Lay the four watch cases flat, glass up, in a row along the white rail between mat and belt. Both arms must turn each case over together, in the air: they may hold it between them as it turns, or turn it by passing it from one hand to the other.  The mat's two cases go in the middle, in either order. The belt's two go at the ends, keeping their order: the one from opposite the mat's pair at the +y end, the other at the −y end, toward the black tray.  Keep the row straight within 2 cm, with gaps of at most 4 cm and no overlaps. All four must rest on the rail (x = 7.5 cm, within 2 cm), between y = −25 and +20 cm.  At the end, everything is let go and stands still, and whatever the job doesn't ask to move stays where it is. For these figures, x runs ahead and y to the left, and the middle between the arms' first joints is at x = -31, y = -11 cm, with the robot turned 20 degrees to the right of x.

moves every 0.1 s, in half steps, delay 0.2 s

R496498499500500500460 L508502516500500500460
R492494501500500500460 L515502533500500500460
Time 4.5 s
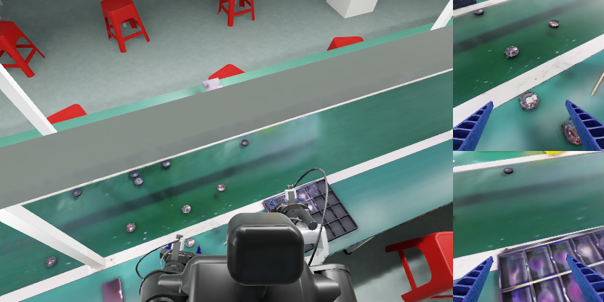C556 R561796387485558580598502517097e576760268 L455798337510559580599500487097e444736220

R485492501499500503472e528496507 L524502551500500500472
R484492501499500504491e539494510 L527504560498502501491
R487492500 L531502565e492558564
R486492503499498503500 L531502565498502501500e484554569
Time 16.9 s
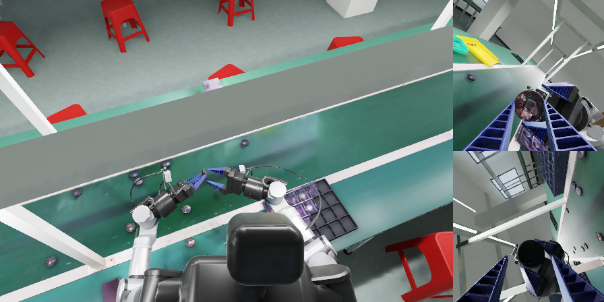C556 R476755395407503538488592464062e575750314 L474754395573490568542429443041e425755284

R485500505
R491498503
R494498500
hold
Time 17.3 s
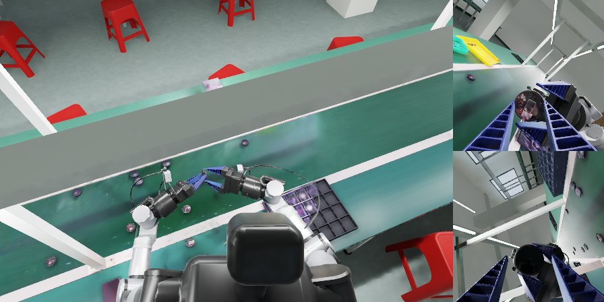C556 R474755396407504538489592463062e574749315 L474754395573490568542429443041e425755284

hold
hold
hold
hold
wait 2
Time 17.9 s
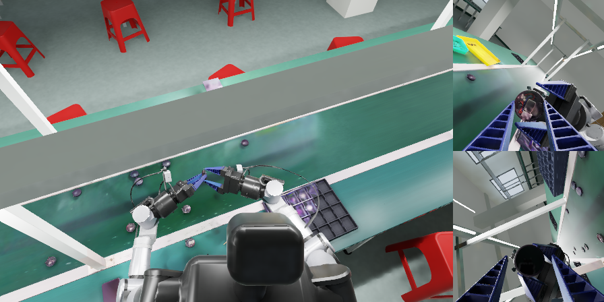C556 R474755396407503538488592463062e573749315 L474754395573490568542429443041e425755284

R500500500501500502467
R500500500501500502467
R503500501500500500480
R503500501500500500489
R503500501500500500489
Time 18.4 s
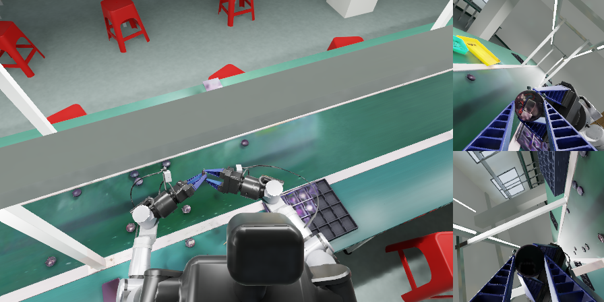C556 R473755396407503538488592463041e573749315 L474754395573490568542429444041e425755284

R503500501500500500489
L498500501502500499521
L498500501502500499521
R516508503502500499490 L482500491499498498516
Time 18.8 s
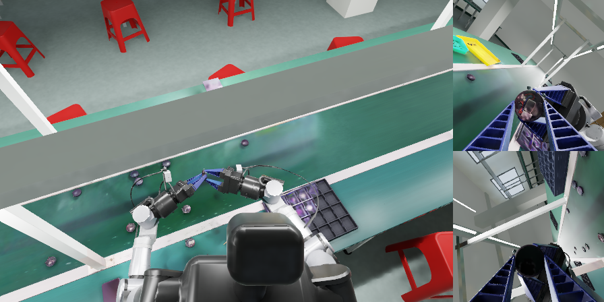C556 R474755396407503537488592463041e573749315 L474754395573489567542430443046e425755283

R529516505503498497490 L468496481
R535536497511494490490e523492505 L463512466499500503500
R532548483522490484490 L466526457
R527558474526486478490 L473540452496498506500e510508454
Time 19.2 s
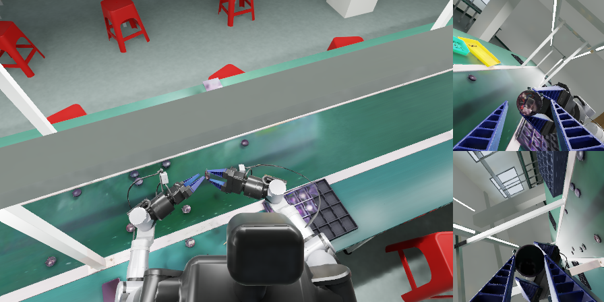C556 R479758396407504536491594468041e575748316 L470754392573489568542429443061e424755280

R527558474528484478490 L480544454494496506500e515510452
R528556476528484478490 L486544452494496508500
R525554474528484478490 L486548452493494511500
R524554473528484478490 L486548454490494514500
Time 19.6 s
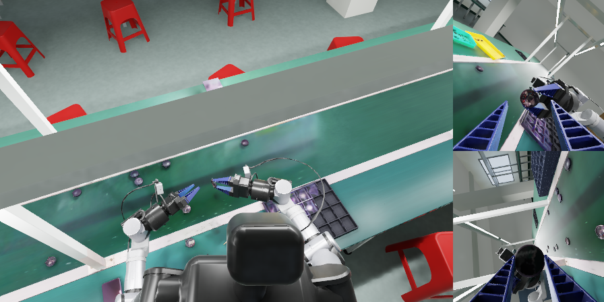C556 R485771390404513526511599491041e579747316 L465764381572496570548430447061e425755269

R524556471528484478490 L488548453488492515500
R524556473528486478490 L490550453485492518500
R524558471528484478490 L492552452484492520500
R523556469530484477490 L492548452483492525500e499482441
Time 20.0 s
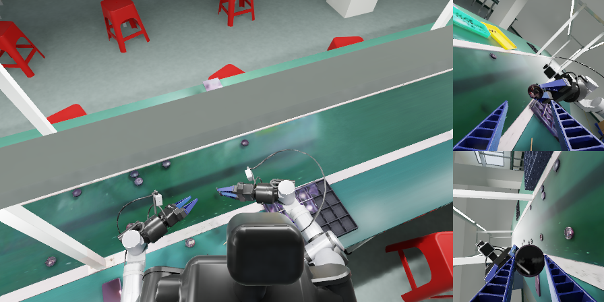C556 R490782385405524520527595514041e582747316 L462774372567511574559431457061e424753258

R522558471528484478490 L494550451481490525500e499478441
R522558471529484479490 L493546454483490525500
R522556471529484479490 L496548451481490525500
R521556474528484478490 L496548453481490525500
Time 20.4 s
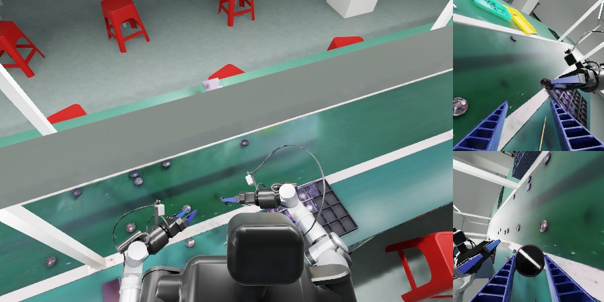C556 R495794379408535515538584538041e584747314 L460784363557533576574439472061e423748247

R517552477530484477490 L496548453481492525500
R512546481530484477490 L495550455481492525500
R511542482528484478490 L497550454481490525500
R506532487529484479490 L498548458481490524500
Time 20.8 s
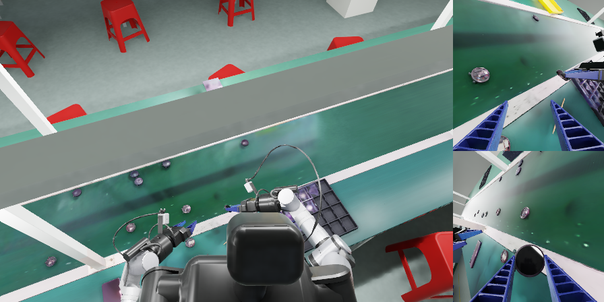C556 R499803376412546514545569557041e587747312 L458794355544551574585450484061e425746240

R505530490531484479490 L499546460481490524500
R501526491531484479490 L498540469481490524500
R497522492531484479490 L501536472481490524500
R496518495531484479490 L502530482481490524500
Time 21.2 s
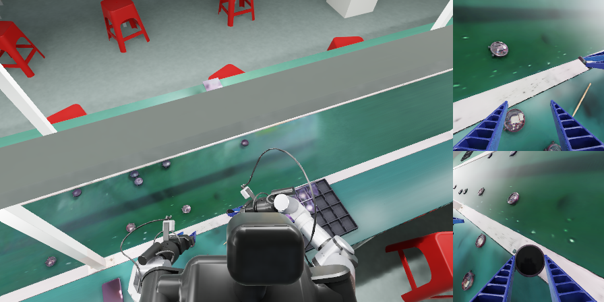C556 R501810374419556516547547575041e589747311 L456803347527568568594466497061e434748237

R496514495529484479490 L506528485482490521500e516518522
R497512497529484479490 L506522494486492520500e496516527
R496510499531482479490e498504494 L506524494484496520500
R495510498529484479490e496506493 L508518497486494515500
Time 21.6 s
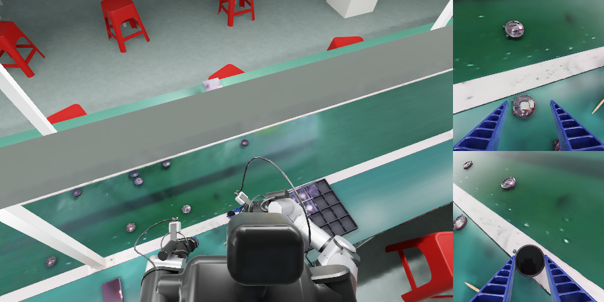C556 R501814374426565520544522587041e590747311 L455809344509580560598483509061e441752240

R492510494526486483490 L506518500487494513500e493516536
R491510492516490490490 L504518499489496512500e474510536
R494512494505496496490 L504516499491500511500
R495508498 L505516496492498509500
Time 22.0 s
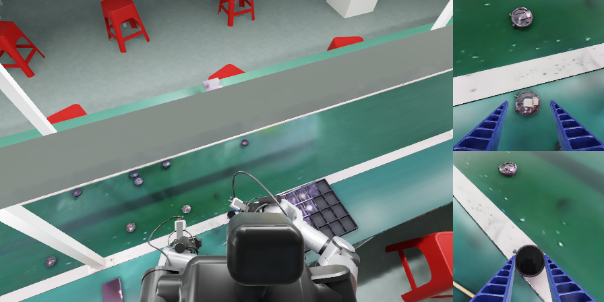C556 R501816374433570525536501593041e590747310 L455813344497585553599494515061e442755246

R495504498 L504514499496498506500e480504522
R495500498 L504512499e465498521
R495500498 L499512496
R495498498 L502514495496500501500
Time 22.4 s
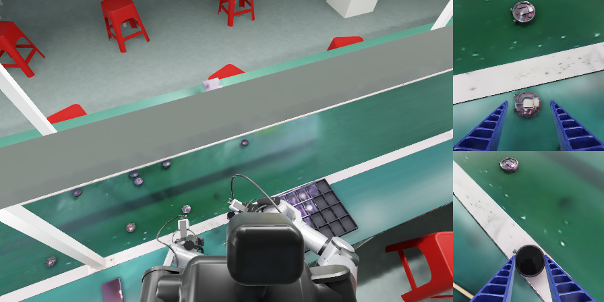C556 R502817374433570526536500593041e590748310 L456815344492586551599499516061e439757250

R495498498 L501512496
R495498498 L502508499e482498510
L502504499e482498508
L501504497
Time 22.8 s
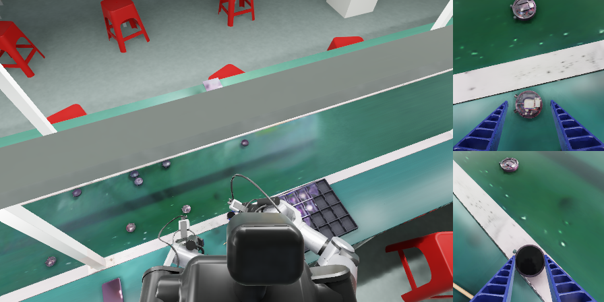C556 R501817374433570526536500593041e590748310 L456816344492586550599499517061e437756251

L501504496
L501504496
L501504496
hold
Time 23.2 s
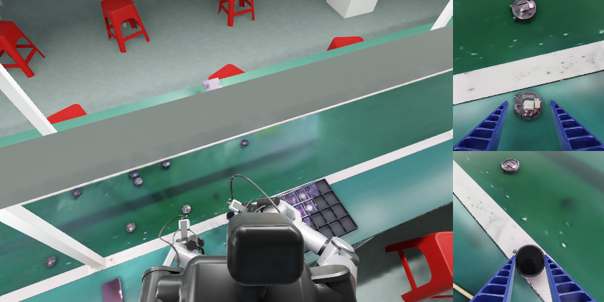C556 R501817374433570526536500593041e590748310 L456816344492586550599500517061e436756252

hold
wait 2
R501506502
R499510503
R501512504
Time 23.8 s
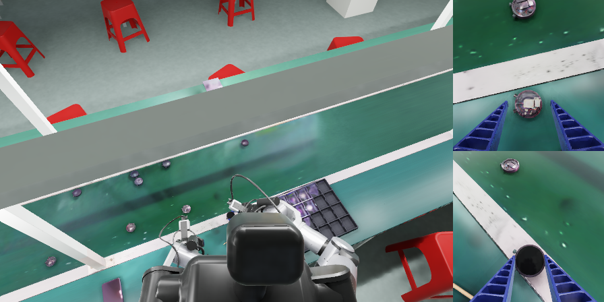C556 R501817374433570526536500593041e589748310 L456817344492587549599500516061e436756252

R499510504
R501506504
hold
hold
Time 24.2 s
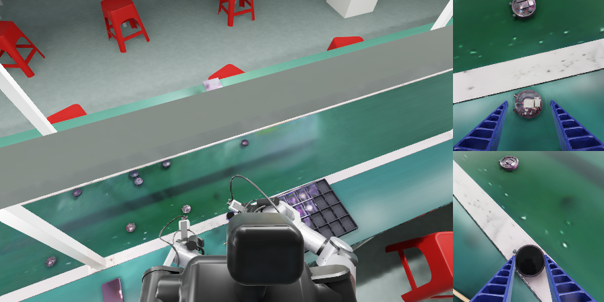C556 R500819374433570526536500593041e589748310 L456817344492587549599500516061e436756252

hold
R501500502500500500521 L500504500
R501500502500500500521 L500508500
R503494501500500500516 L500510500
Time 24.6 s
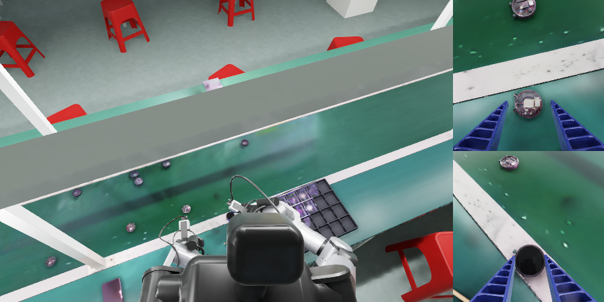C556 R500819374433570526536500593046e589748310 L456817344492587549599500516061e435756252

R503490501 L498510501e485496505
R504488501 L498508501e483496506
R504488501 L501506502
R504490501 L501504502
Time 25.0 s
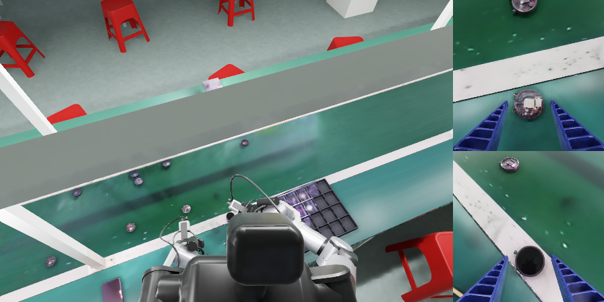C556 R501818374433570525536500593062e589748310 L456819343492587549599500516061e434756252

R504490501 L499506503
R504490501 L498508501
R504492501 L498506501
R503496501
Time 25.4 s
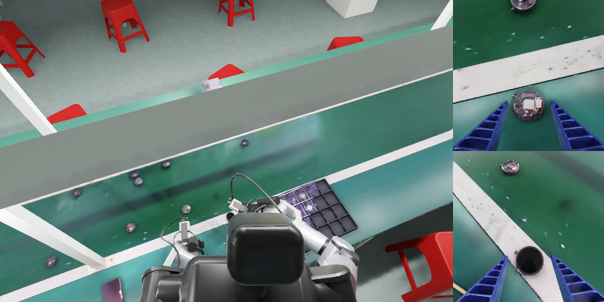C556 R501816374433570525536500593062e590747310 L456821343492587549599500516061e434756252

hold
hold
hold
R503484503 L501498502500500500468
R504470505499500503500 L501498502500500500468
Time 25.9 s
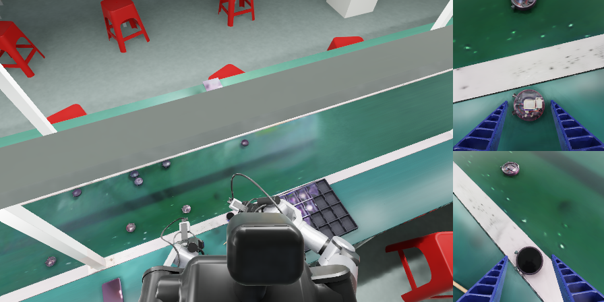C556 R501815374433570525536500593062e591747310 L455821343492587549599500516061e434756252

R501458508498502505500 L501498502500500500480
R503458508493504504500 L500498500500500500489
R501454508492504507500 L500498500500500500489
R501456510490506508500 L500500500500500500489
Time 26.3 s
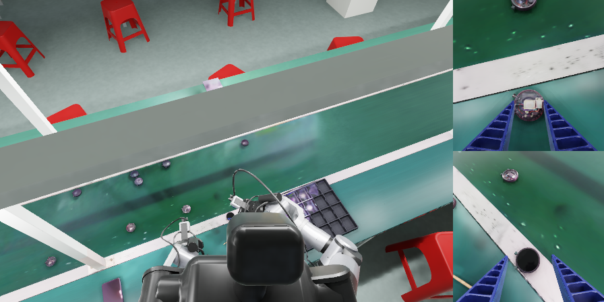C556 R501809375432569524537504593062e592745311 L455821343492587549599500516042e433756252

R501458508487508511500 L501482502e487498506
R501456508484508514500 L501464502e486496507
R503456508481510513500 L507450521502504495490
R504458511479512513500 L510448535503504490490
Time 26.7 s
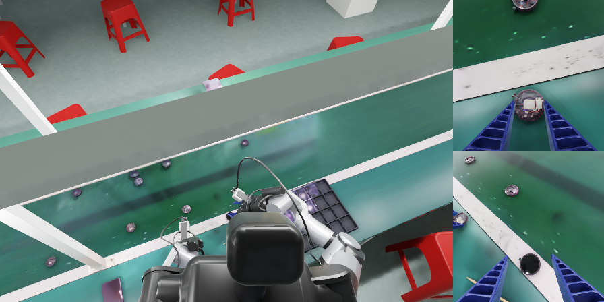C556 R501800376427565521541517590062e594743313 L455818343492587549599500517042e432756254

R503458509477512519500 L506446549506504487490
R506458511475514519500 L509448550507506483490
R506460511473514520500 L507450552509506478490
R503458509471514521500 L506450553511508475490
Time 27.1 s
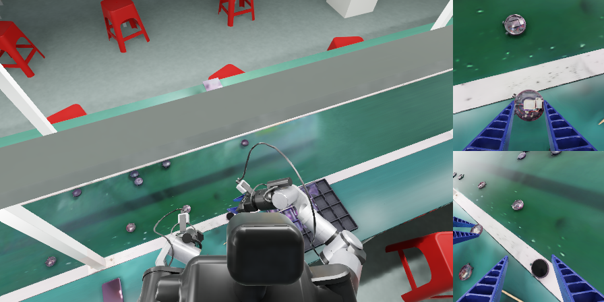C556 R501789378420558516545540580062e594742315 L459806352505586551598487512042e428755260

R503460509469516521500 L506450553513508470490
R499458509470516523500 L504452554516508467490
R499460509470516523500 L504454554516506467490
R501460508469516521500 L501456552516506467490
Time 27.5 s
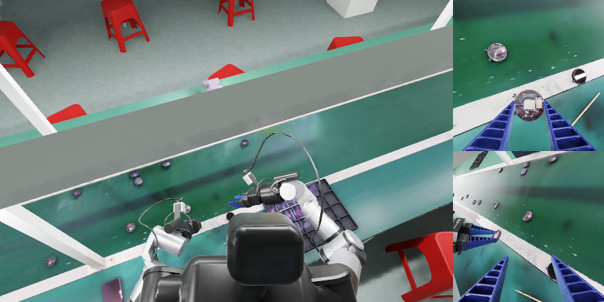C556 R502781380413548514545563563062e594741316 L463796363529576558593463502042e423754263

R499460509469516521500 L504456554521506468490
R497460510472516522500e487512494 L501458552521504469490
R494462508470516523500e487514492 L505458551521506469490
R494460508470516523500 L506456553523506469490
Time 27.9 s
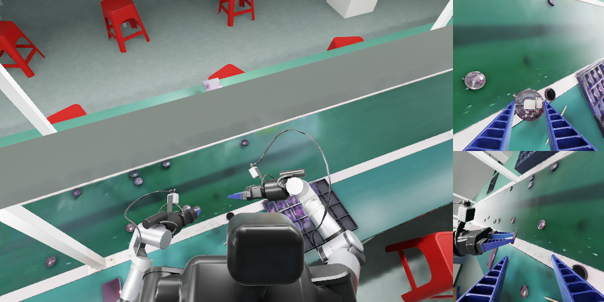C556 R501772381408537515540582542062e593742315 L465786373549557566581442490041e420752265

R493460511469514521500 L505456551524504471490
R489462512470514523500 L504456549524504473490
R486462513472516522500 L509454550526506472490
R484464514472516522500 L509454550527506474490
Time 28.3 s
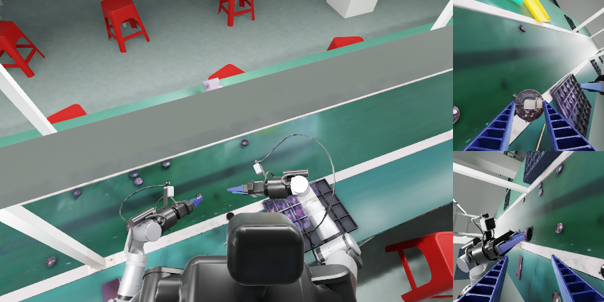C556 R499764383405527517530593522062e592744314 L468778382561536570568431476041e421753269

R479466513472516522500 L508452548528506476490
R476468517470516523500 L511450543528506476490
R472474516472514522500 L510450535524506479490
R468480517473514520500 L512452528522506484490
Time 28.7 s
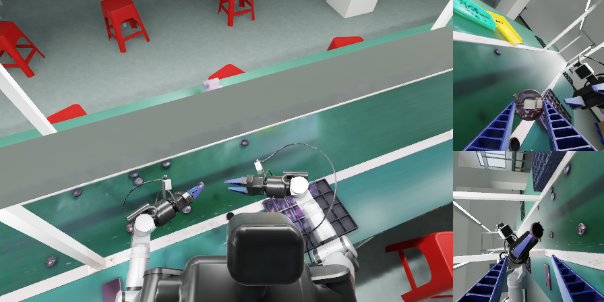C556 R496758386404516524516599498062e589746313 L471767391570508571553427457041e426756277

R463490517474514517500 L510456518519504487490
R460496514478512516500 L510462509513504489490
R460502514480510515500 L508468506508502493490
R463506515482508515500 L508470506507502496490
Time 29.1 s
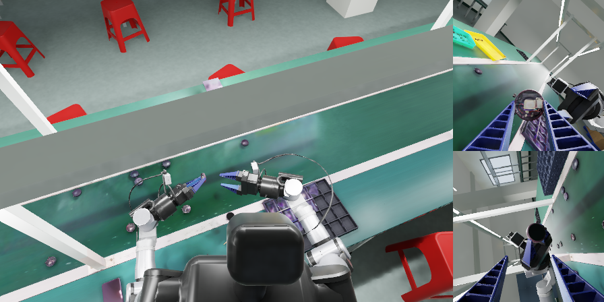C556 R488754390405508531501598479062e583749312 L473758395573492568544428445041e431758283

R466504512483506512500 L505482502e490496501
R470502512486506509500 L501492502e487496498
R474500511490506508500
R475502508492504507500
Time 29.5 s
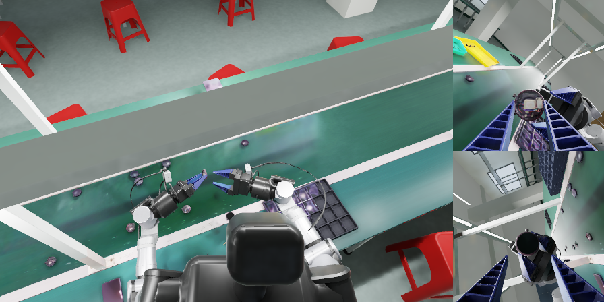C556 R482754393407504535492594468062e577750312 L474754395573488567542429443041e431757285

R481502507495502504500
R483500506496502501500e502492512
R485500505e506490513
R486504503
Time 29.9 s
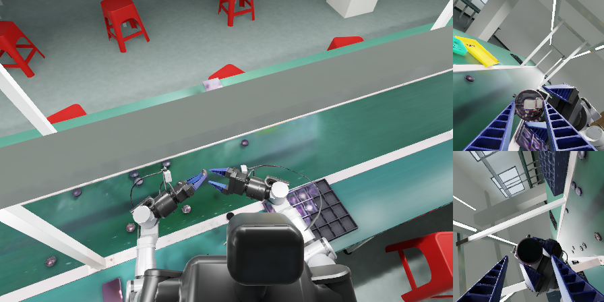C556 R478754395407502538487593464062e575750313 L474754395573489567542429443041e431757284

R492504503
R492502503
R489502504
R490500501
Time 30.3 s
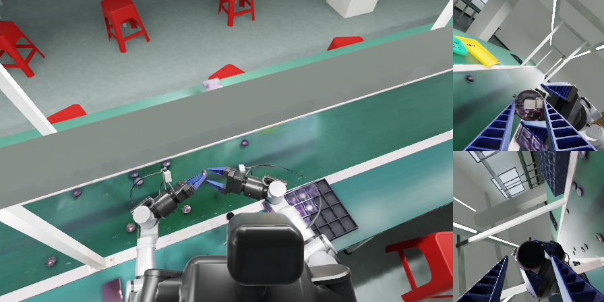C556 R476755395407503538488593464062e575749315 L474754395573489567542429443041e431757284

R490500501e506492511
R489502504e505490513
R492506503 Le490496497
R496504501 Le490496497
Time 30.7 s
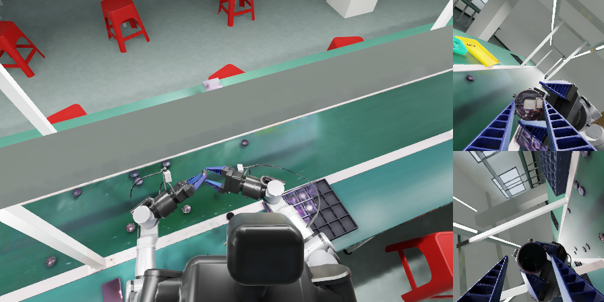C556 R474754396407502537488593464062e574748316 L474754395573489567542429443041e430757284

hold
hold
hold
hold
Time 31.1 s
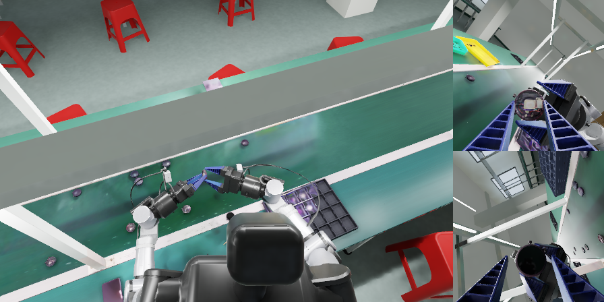C556 R474755396407503538488593464062e574748317 L474754395573489567542429443041e430757284

hold
hold
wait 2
R500500500500500500468
R500500500500500500468
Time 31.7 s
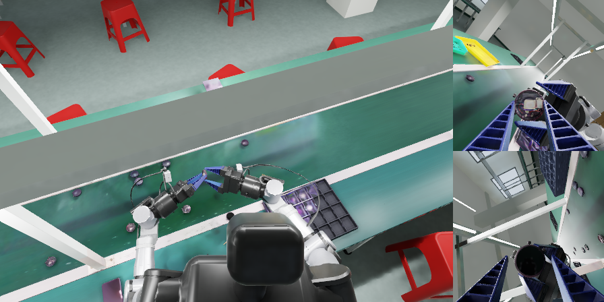C556 R474755396407503538488593464062e574748317 L474754395573489567542429443041e429757284

R500500500500500500480
R500500500500500500489
R500500500500500500489
R500500500500500500489
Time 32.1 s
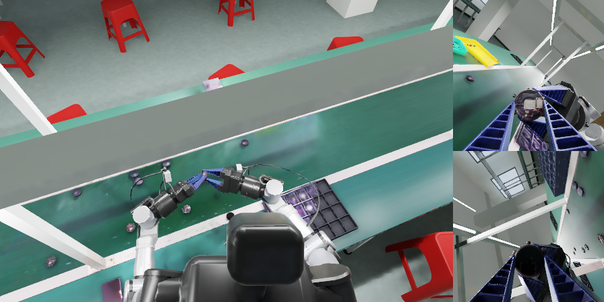C556 R474755396407503537488593464041e574748317 L474754395573489567542429443041e429757284

L500500500498500501521
L499500498498500501521
R513508502502498499490 L484498491500500500516
R525516504504498499490 L468496481
R521534493514494491490 L466508463501498502500
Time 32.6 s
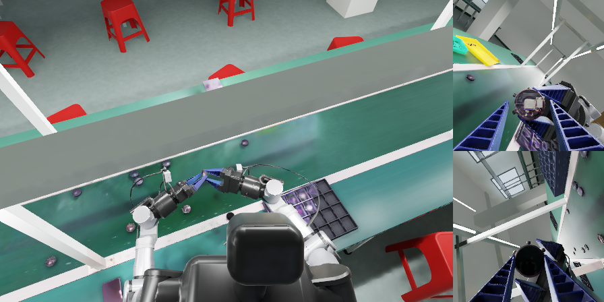C556 R474755396407502537489593465041e574748317 L474754395573489567542429443061e429757282

R509550476524488483490 L478522448
R503556467527484480490 L490534440499502504500
R499552466529484479490e507492508 L498536439498502507500
R497550465529484479490e508492510 L503538440499504509500
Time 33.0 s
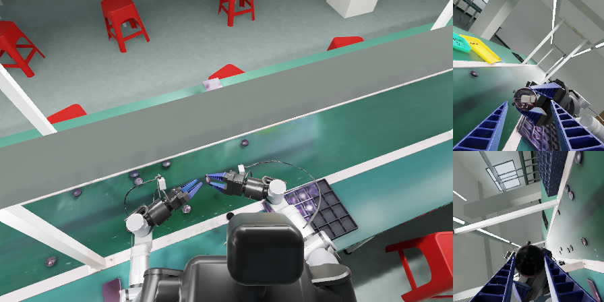C556 R477764392405506530500598480041e575747317 L469758385574491567543430443061e428757275

R497554467528484478490 L505540441498504511500
R497554465531482479490 L506542443497504516500
R497552465531482479490 L510542442498506518500e511500458
R497552465529484479490 L511542439498508520500e510498461
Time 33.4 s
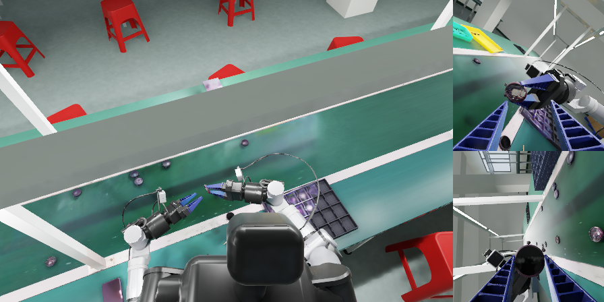C556 R476774385403515521516599504041e575747318 L469767373575498566548434443061e428756265

R496550463529484479490 L508538442498508520500
R496552463529482479490 L508540442496510525500
R496552463529482479490 L510542442497510528500
R497552465529484479490 L511542441497510528500
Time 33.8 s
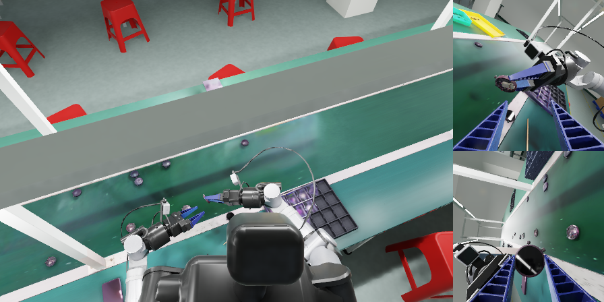C556 R474784378404525514528592527041e575747318 L471776361579512560555441440061e428755257

R497550465531484479490 L511542441495510529500
R497552467531484479490 L510540444496512531500e502486463
R495552468531482479490 L510540444498512530500e505488465
R497552467529484479490 L511540446497510528500
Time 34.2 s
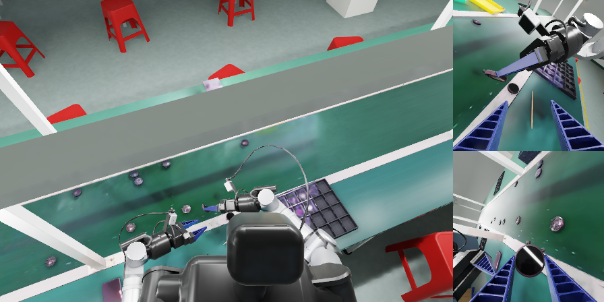C556 R473795372408537510537578551041e576747317 L473786349579531553562453437061e426751249

R498550469530484481490 L510544444497510528500
R499546473531482481490 L511542446497510528500
R499542479531482479490e505492509 L511544446498510530500
R499534485531484479490e507488514 L511540452497512528500
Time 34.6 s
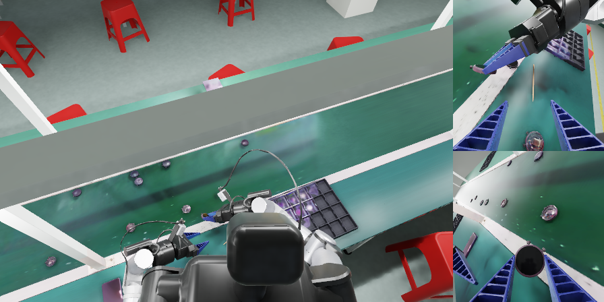C556 R472805366413548509540559571041e576748316 L474795338573549547566465433061e427748242

R500530487531484479490 L510538456495512529500
R499526490529482479490 L509532463495510529500
R501522496530482481490 L510528467497510528500e489490493
R502516499531482481490 L507524477498510526500e490496501
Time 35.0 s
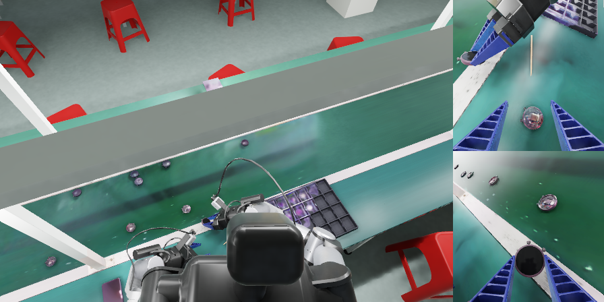C556 R472812364420559511538535586041e576746318 L476804329564566540567479429061e427746238

R501516497531484479490 L507522483498510524500
R499512498530484481490 L506518492498510524500
R499512496528482482490 L508514497499508522500
R499512496517488488490 L507512502500506517500
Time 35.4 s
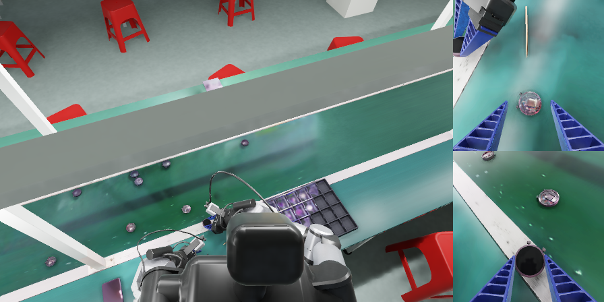C556 R473816364427567516530510595041e575745320 L476810325552578534565490424061e427746238

R496512495509496495490 L507512502499506515500
R501514497 L505510502500506513500
R501516496 L505508502499504509500
R502512499 L503504501
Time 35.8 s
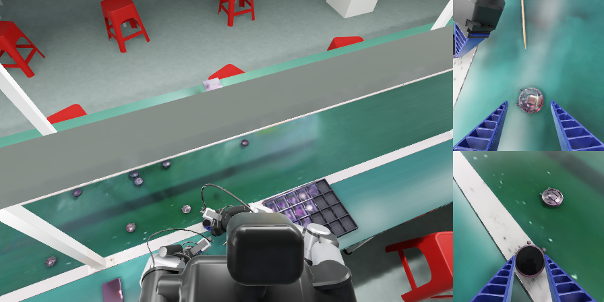C556 R472818364430569519526499597041e574745320 L476813324543584531562498421061e429748241

R501506497 L503504503501500502500
L501508502499500504500
L503508501
L503506503
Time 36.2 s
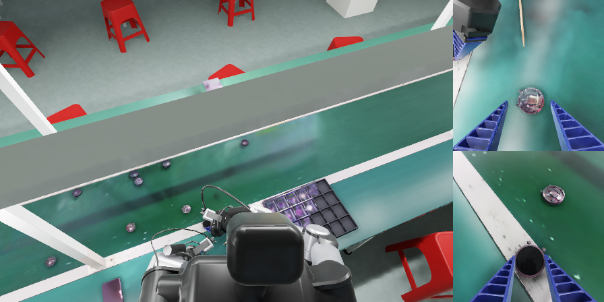C556 R472819364430569519526499597041e574745320 L476815324540586530561499420061e430750242

Re501492508 L501508504501500502500
Re501492510 L501506504
L503502503
hold
